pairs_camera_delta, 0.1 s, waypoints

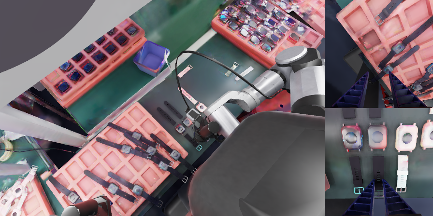R 181 119 842, -9 26 96, 72 -65 24, 18. L -171 351 614, 0 34 94, -27 -91 33, 44. Camera 862, 0 -33 -94

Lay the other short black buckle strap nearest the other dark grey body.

R: position x=+0 y=+4 z=+13 rotation rx=+0.2 ry=-0.1 rz=-0.2 grip=-18 | L: position x=+0 y=+0 z=+0 rotation rx=+0.0 ry=+0.0 rz=+0.0 grip=-1
